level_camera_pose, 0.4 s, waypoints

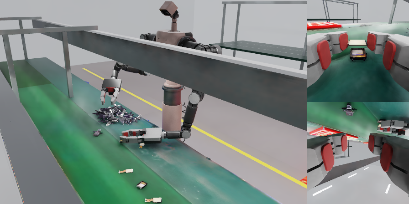R -337 681 1857, -5 36 -93, 100 -1 -6, 56. L -206 817 1576, -99 8 8, 8 3 100, 39. Base. Camera 855, 0 34 94, 100 0 0
R416670714495536407600499494056 L449704644401508508508503600039 B500500500

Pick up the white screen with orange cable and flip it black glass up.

R416670714494536407600500494055 L449701644401508508508503600038
